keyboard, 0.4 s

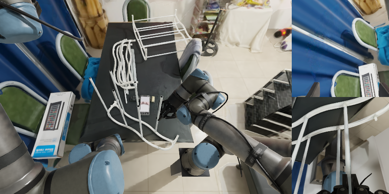R 70 737 309, -58 70 -41, 58 0 -81, 9. L -405 230 465, -53 65 54, 78 62 1, 88. Camera 972, 0 86 52, 100 0 0

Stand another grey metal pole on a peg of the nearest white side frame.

R> f4 x8
